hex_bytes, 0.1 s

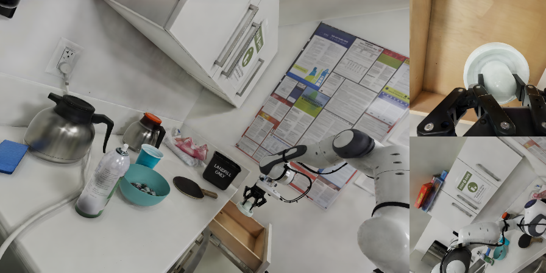R 517 357 1045, -1 100 0, -99 -1 15, 44. Camera 380, 9 14 99, 84 -54 0

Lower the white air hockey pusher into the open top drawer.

74A7BC917800800800F55
